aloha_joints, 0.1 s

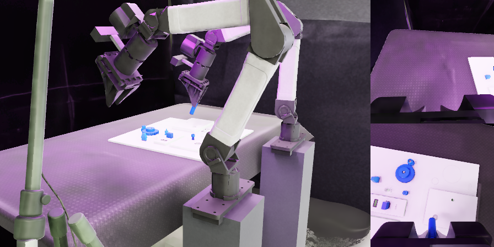R joints 11 90 68 -41 1 0, 336 -191 113, 45 7 -89, 17 -98 1, 13. L joints 5 65 60 -36 4 3, 311 266 199, 75 -1 -67, 0 -100 1, 28. Camera -328 951 382, 51 -82 -25, -85 -53 0
[0.080, 1.141, 1.040, -0.629, 0.069, 0.047, 0.38, 0.186, 1.564, 1.192, -0.720, 0.014, 0.000, 0.18]

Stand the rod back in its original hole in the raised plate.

[0.080, 1.141, 1.040, -0.629, 0.069, 0.047, 0.37, 0.147, 1.627, 1.166, -0.693, 0.002, 0.009, 0.00]
